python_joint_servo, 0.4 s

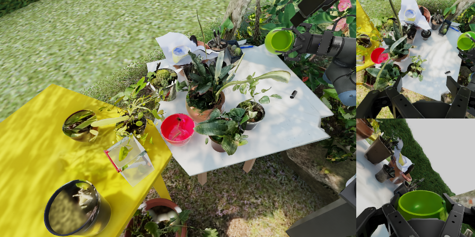R joints -40 -144 -112 78 78 -57, 595 102 157, 79 61 4, 32 -46 83, 83. L joints -44 -55 -110 -84 71 41, 378 375 426, 47 0 -88, 1 -100 0, 88. Camera 153 822 659, 56 -25 -79, -54 -84 -11
right.servo_j([-0.703, -2.507, -1.956, 1.360, 1.365, -1.000])
right.gripper.move(0.083)
left.servo_j([-0.776, -0.953, -1.926, -1.470, 1.233, 0.707])
left.gripper.move(0.088)

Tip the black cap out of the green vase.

right.servo_j([-0.741, -2.466, -1.930, 1.289, 1.374, -0.661])
right.gripper.move(0.055)
